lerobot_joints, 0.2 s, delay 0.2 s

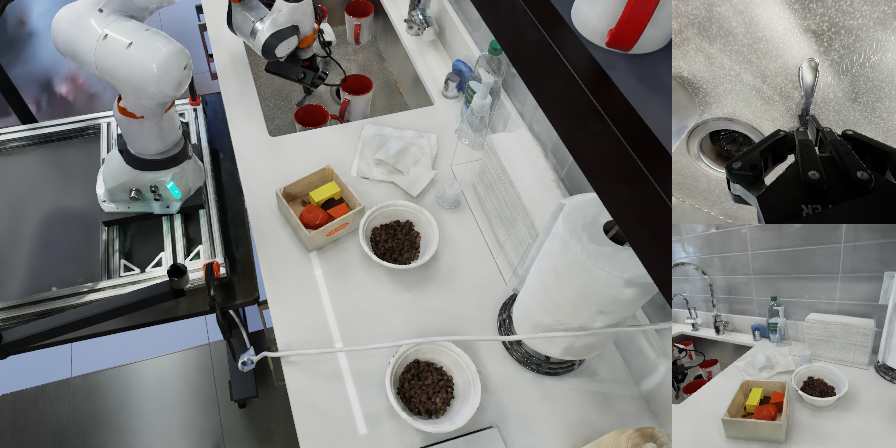R joints 46 53 3 -123 19 185 -23, 371 384 -162, 9 10 -99, -77 64 0, 10. Camera 181 -791 942, 12 53 -84, 97 -22 0
{"j1.pos": 46.3, "j2.pos": 53.1, "j3.pos": 2.6, "j4.pos": -122.6, "j5.pos": 18.8, "j6.pos": 184.5, "j7.pos": -22.5, "grip.pos": 11}

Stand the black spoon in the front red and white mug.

{"j1.pos": 51.1, "j2.pos": 42.8, "j3.pos": -2.4, "j4.pos": -129.6, "j5.pos": 17.9, "j6.pos": 178.6, "j7.pos": -22.4, "grip.pos": 0}
